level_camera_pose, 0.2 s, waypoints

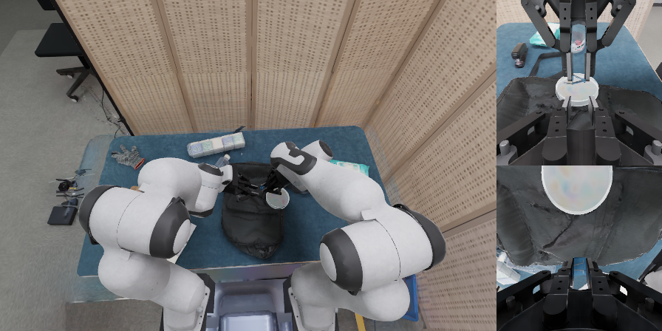R 73 981 476, -56 83 -3, 4 -1 -100, 16. L 21 1004 472, 82 58 4, 5 0 -100, 24. Camera 1160, 0 86 51, 100 0 0
R518745369444583497504499400016 L505751368582558504505500400024

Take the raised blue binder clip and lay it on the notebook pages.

R517744369443582496505499400006 L507751368582557504504501400024
